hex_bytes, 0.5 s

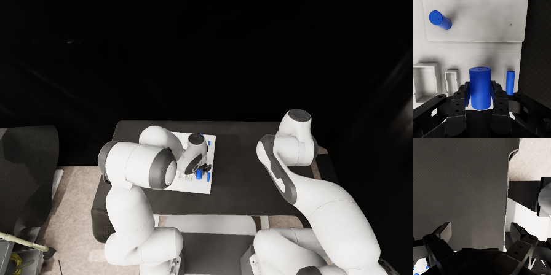R 293 894 474, -1 100 -3, -1 -3 -100, 85. L -40 1151 572, 1 100 1, 100 -1 -7, 30. Camera 1202, 0 82 57, 100 0 0

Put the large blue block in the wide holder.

80080080080080080000482E5847797FD7FF852FF1
